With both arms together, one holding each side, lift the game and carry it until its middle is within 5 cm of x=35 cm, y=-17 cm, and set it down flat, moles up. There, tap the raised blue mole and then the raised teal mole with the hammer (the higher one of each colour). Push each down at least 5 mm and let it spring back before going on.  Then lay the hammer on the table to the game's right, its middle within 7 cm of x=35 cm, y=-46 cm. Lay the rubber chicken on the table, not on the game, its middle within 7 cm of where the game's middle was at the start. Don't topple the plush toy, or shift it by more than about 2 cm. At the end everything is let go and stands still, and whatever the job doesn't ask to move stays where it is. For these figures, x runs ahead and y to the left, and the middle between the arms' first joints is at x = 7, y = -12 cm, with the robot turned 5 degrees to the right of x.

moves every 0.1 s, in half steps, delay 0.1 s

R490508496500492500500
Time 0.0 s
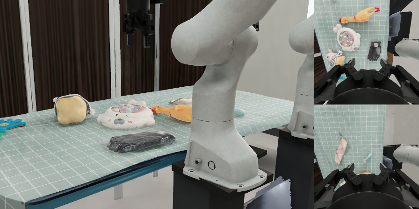C514 R591523611500600501561501421085e661439516 L488523533500600501562501422085e562439440

R481516491500484497500
R466530484498474496500
R456536483500468494500
R451540482501464496500
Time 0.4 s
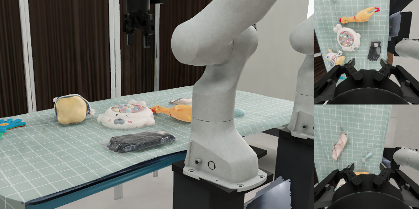C514 R586526609502600501572499431085e661438518 L488523533500600501562501422085e562439440

R453540480500464494500
R456538480500464494500
R453536483500464494500
R453536483501466496500
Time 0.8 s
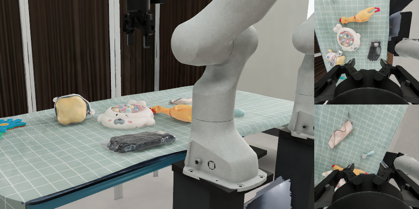C514 R576535604505600502588496453085e657435526 L488523533500600501562501422085e562439440

R454538482500466494500
R454538482500464494500
R453538480500464494500
R451536482500464494500
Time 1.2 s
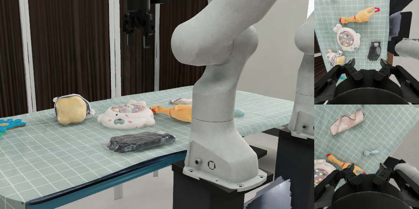C514 R566543600508600504597493479085e650432533 L488523533500600501562501422085e562439440

R454538482500464494500
R453538483498464496500
R453538483500464494500
R451538482500466494500
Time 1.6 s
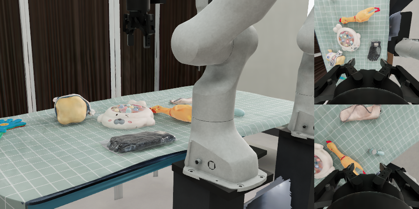C514 R557551595511599506599489506085e641431540 L488523533500600501562501422085e562439440

R450538480500466494500
R453538480500464494500
R454536482500464494500
R451536482500464494500
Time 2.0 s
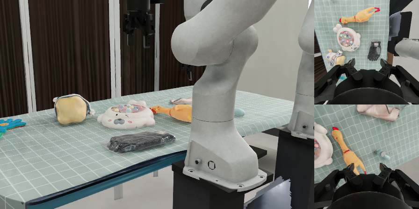C514 R547559590513599509593485533085e630432546 L488523533500600501562501422085e562439440

R451538482500464494500
R453540483501466496500
R457536484500468497500
R471522490500480497500
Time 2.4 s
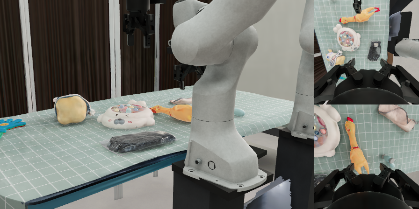C514 R537566586513598513581482556085e620434551 L488523533500600501562501422085e562439440

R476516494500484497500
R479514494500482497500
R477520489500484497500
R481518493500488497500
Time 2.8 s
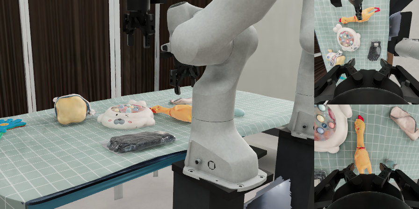C514 R532570584513598514572480567085e614435553 L488523533500600501562501422085e562439440

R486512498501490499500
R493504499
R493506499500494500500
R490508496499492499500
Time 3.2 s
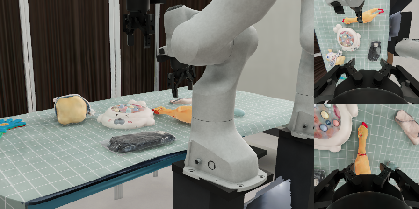C514 R530572583513598515567480571085e611437554 L488523533500600501562501422085e562439440

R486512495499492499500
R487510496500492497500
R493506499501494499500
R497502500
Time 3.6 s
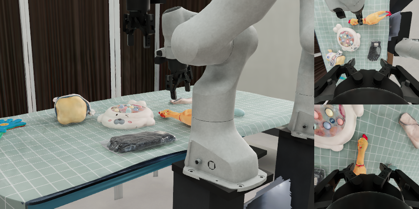C514 R528574582513598516563479575085e609438555 L488523533500600501562501422085e562439440

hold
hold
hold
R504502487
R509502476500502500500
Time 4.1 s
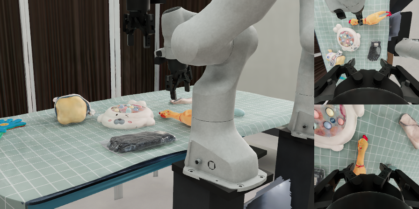C514 R528574582514598516563479575085e609438555 L488523533500600501562501422085e562439440

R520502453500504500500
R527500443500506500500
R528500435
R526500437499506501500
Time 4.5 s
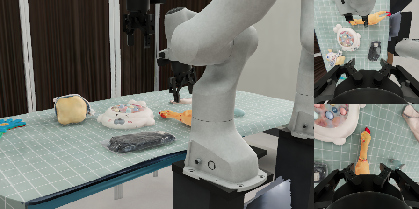C514 R531574572514598516564479573085e611436552 L488523533500600501562501422085e562439440

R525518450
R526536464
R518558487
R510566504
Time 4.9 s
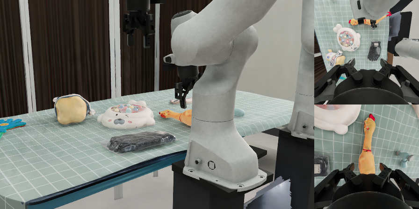C514 R537579563514598515566479572085e612436550 L488523533500600501562501422085e562439440

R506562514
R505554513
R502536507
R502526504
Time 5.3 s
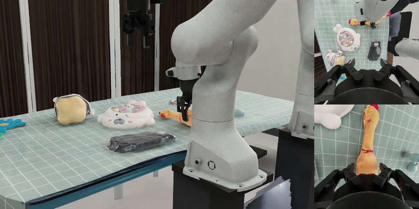C514 R539591564514598515566480572085e604440554 L488523533500600501562501422085e562439440

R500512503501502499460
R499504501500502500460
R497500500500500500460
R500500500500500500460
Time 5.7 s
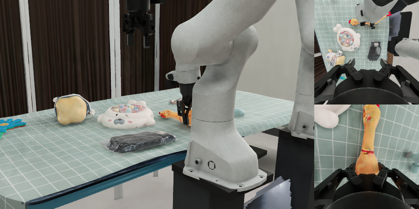C514 R539594565514598515567479571069e602441555 L488523533500600501562501422085e562439440

R503500500500500500460
R500500500500500500460
R500500500500500500460
R500500500500500500460
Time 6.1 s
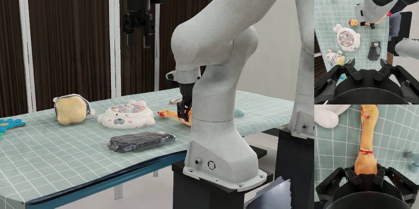C514 R539594565514598515567479571051e602441555 L488523533500600501562501422085e562439440

R501500501500500500460
R500500500500500500460
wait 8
R500490500
R500480500
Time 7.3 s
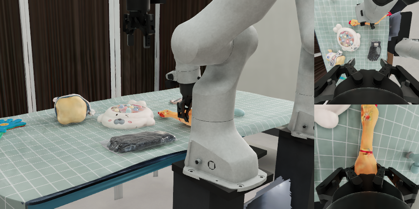C514 R539594565514598515567479571051e602441555 L488523533500600501562501422085e562439440

R501456499
R504442498
R504452498
R504470501
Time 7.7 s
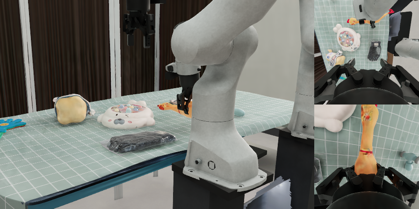C514 R538584565514598515567479571051e608438552 L488523533500600501562501422085e562439440

R504494498
hold
hold
hold
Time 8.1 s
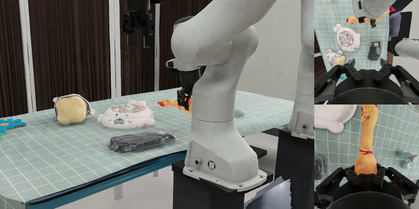C514 R538582565514598515567479571051e611437551 L488523533500600501562501422085e562439440

hold
hold
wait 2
R499500513500498500490
R498500526500494500490
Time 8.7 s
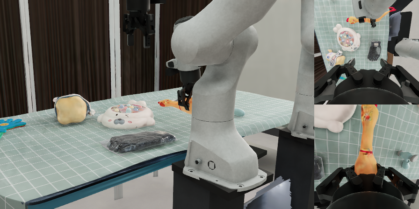C514 R539582565514598515567479572051e611437551 L488523533500600501562501422085e562439440

R496500548500490500490
R495502561500488500490
R492504567500488500490
R489504564501488501490
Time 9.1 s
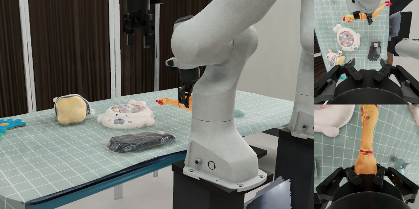C514 R538582575514598516561479576051e611437553 L488523533500600501562501422085e562439440

R485502563501486501490
R485502563500486500490
R479504563500488500490
R475504562500488500490
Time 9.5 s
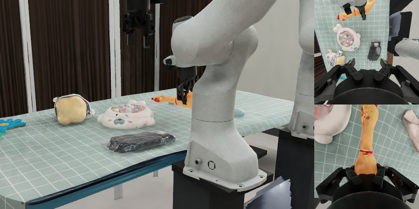C514 R536582588512598517554479582051e609438558 L488523533500600501562501422085e562439440

R472504559500488500490
R469502559500488500490
R466504559500486500490
R462506555500486500490
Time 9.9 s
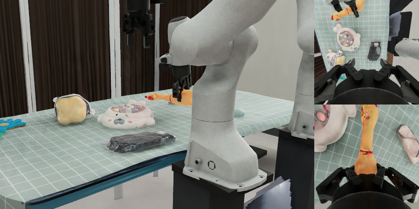C514 R530582601510598518546479586051e606441563 L488523533500600501562501422085e562439440

R459508552500488500490
R458510551501488499490
R456514547501488499490
R453516544500488500490
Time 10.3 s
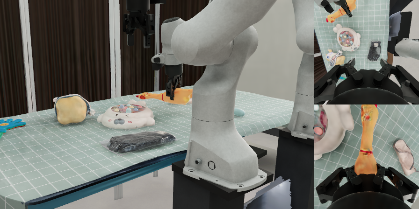C514 R522583611508598519538479590050e601446569 L488523533500600501562501422085e562439440

R447520541500486500490
R447522538501486499490
R467516521501494499490
R472512515500494500490
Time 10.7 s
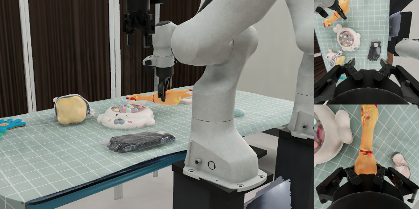C514 R512587619506598520529479593050e594452574 L488523533500600501562501422085e562439440

R472510518500492500490
R464516521500492500490
R479516513
R486512509
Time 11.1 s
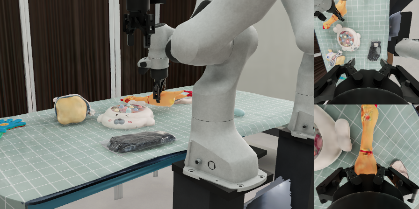C514 R507589622505598520525480595050e591456577 L488523533500600501562501422085e562439440

R487508507501496499490
R485512510
R486514509
R489510506500498500490
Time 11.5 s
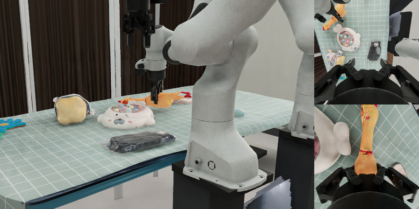C514 R504591623505598520523479595050e589459578 L488523533500600501562501422085e562439440

R492512506
R494516503
R494518503
R496510504
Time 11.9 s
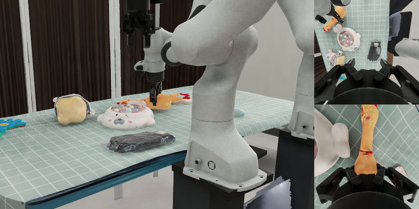C514 R503593624505598519523480595050e588461579 L488523533500600501562501422085e562439440

R497504503
hold
hold
hold
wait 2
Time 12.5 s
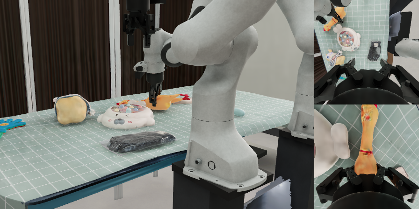C514 R503593624505598520523480595050e587461580 L488523533500600501562501422085e562439440

hold
hold
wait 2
R500500500500500500535 L493508507500490500487
R500500500500500500535 L488516513500482500487
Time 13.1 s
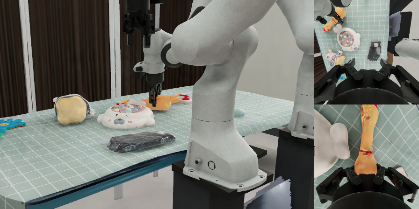C514 R503594624505598520523479595050e587461580 L488523533500600501563501423083e562439440

R500500500500500500535 L478528523500472500490
R500498500500500500528 L477534528500466500500
R501494501496500502520 L474534531500464500500
R500488500490500502512 L475532529500464500500
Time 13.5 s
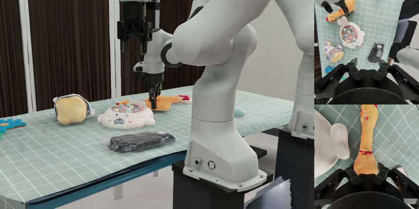C514 R503594624505598520523480595077e588461580 L484529537500600502579501438072e559436447

R500476497480498503500 L474530528500464500500
R501468496476498505500 L475532529500464500500
R502466489476500505500 L475534529500464500500
R502470483477500504500 L474532531500464500500
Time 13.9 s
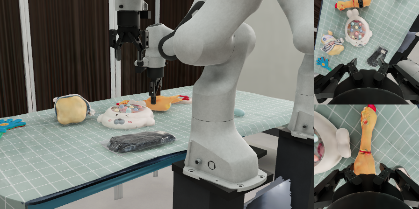C514 R502589625502600508523492597085e591460583 L479536543500600502593501462072e553433457

R499470469487500502500 L474532528500464500500
R499468466 L475532529500466500500
R501472455500502500500 L475534529500464500500
R501476455 L474532531500464500500
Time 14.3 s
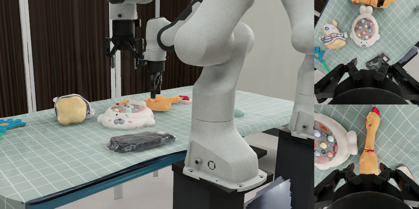C514 R502583619500600501523499597085e595457583 L474543548500600501599500489072e546431466

R502480460497504500487 L473532529499464499500
R503480459499504501487 L474532528499464499500
R503482453500502500489 L474532528499464501500
R501482452 L474532528499464501500
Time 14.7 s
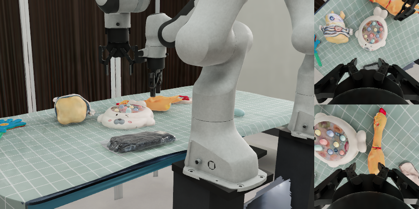C514 R502579611500600500526500597073e596453579 L468550554501600501599499517072e538431474

R500486453499502499500 L475534529499466501500
R500488456499504499500 L473534529500466500500
R501492455 L473534529500464500500
R501494452500502500500 L474532528500464500500
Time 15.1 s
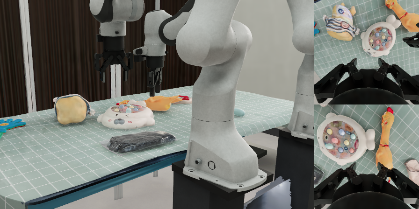C514 R501577601501600500527500596071e597450574 L464557559500600501590499543072e530433481

R503498453 L473532529499464501500
R501500455499504501500 L474532528499464501500
R500502453 L474534528499466501500
R500502453 L474534528500466500500
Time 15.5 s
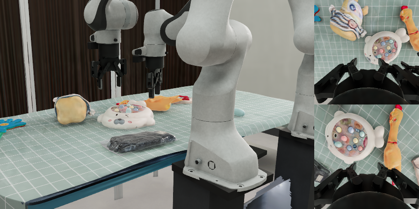C514 R501576592500600500529500596071e597449571 L458563565500600500575500566072e521436488

R501506452500502500500 L473534529500464500500
R501506455 L473532529500464500500
R502508458500504500500 L474532531499464501500
R502508458 L475534529499464501500
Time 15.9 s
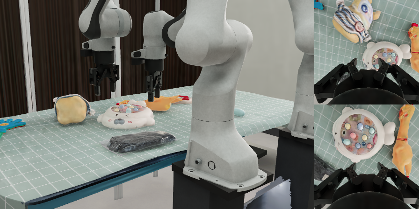C514 R501578582500600500531500595071e596448568 L453570570500600501554499584072e514440495

R500510456 L474534528499464501500
R502512458500502500500 L474532525500468500500
R499508475 L482518516500482500500
R499506483 L488516516500484500500
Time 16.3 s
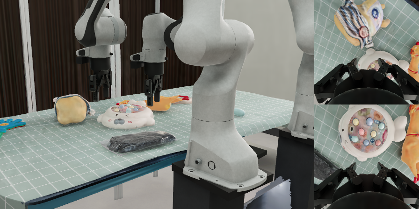C514 R501580573500600500532500595071e595448566 L449577575500600500533500594072e509445501

R500506486 L489514514500480500500
R501508479 L488518516500482500500
R501506482500502500500 L488516513500486500500
R501504490 L492508509500492500500
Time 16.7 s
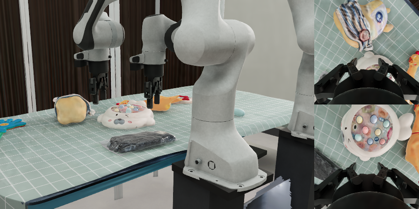C514 R500581570500600499533500594071e594448565 L446580578500600500520500598072e506448504

R500502494 L493508507500492500500
R501502493 L495510509500490500500
R501502493 L492512509500490500500
R501502493 L492510512500490500500
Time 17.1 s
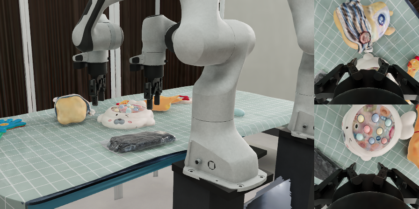C514 R500582568500600500534500594071e594449565 L445582579500600500514500599072e505450506

R501502496 L495506506500494500500
L497504503
hold
hold
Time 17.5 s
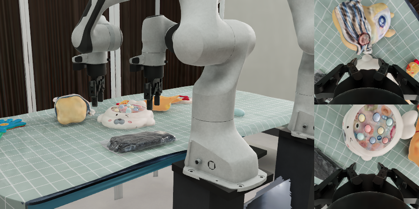C514 R500582568500600500533500594071e593449565 L444583580500600500510500599072e504451507

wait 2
R500510500 L501512501
R500522500 L501522501
R500544500 L503542500
R497556500 L503554500
R493552502 L504552498
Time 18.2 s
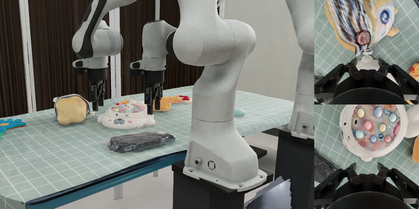C514 R501588568500600499533501594071e591451566 L445589580501600500510500599072e503453509

R489542503 L504542501
R492528503 L504526501
R494522500 L503520500
R497512500 L501512501
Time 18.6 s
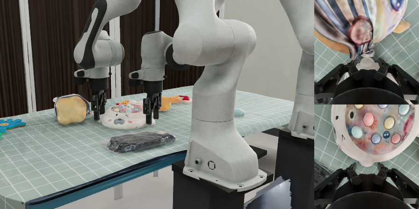C514 R500597568500600499533501594071e586456568 L446597580500600500510500599072e501457512

R497502503 L499504501
R497498503501502501460 L499498501500500500460
R499498501500502500460 L500498500500500500460
R499500501501500499460 L503500497500500500460
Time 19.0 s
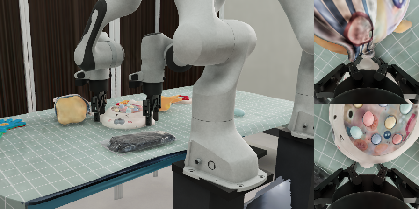C514 R499598568500600500534501594065e585457568 L446598580500600500510500599064e500458513

R500498500501500499460 L504500498500500500460
R497498500500500500460 L503498500500500500460
R496500502500500500460 L506500500500500500460
R496490502500500500460 L504490498500500500460
